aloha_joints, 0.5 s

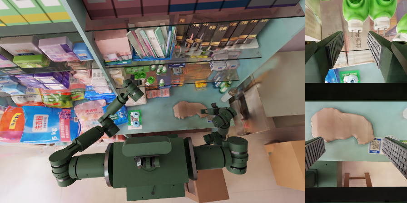R joints 122 -85 72 135 16 -145 -151, 317 -432 266, 31 1 -95, 3 -100 0, 85. L joints -130 -119 138 -82 8 111 -46, 556 88 325, 45 -3 -89, -8 -100 0, 39. Camera 10 -24 1397, 34 -1 -94, -7 -100 -2
[-2.277, -2.080, 2.405, -1.428, 0.137, 1.934, -0.810, 0.45, 2.124, -1.485, 1.264, 2.350, 0.286, -2.532, -2.643, 1.00]

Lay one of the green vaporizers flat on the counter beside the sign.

[-2.277, -2.071, 2.397, -1.383, 0.134, 1.882, -0.808, 0.48, 2.124, -1.485, 1.264, 2.350, 0.286, -2.532, -2.643, 1.00]
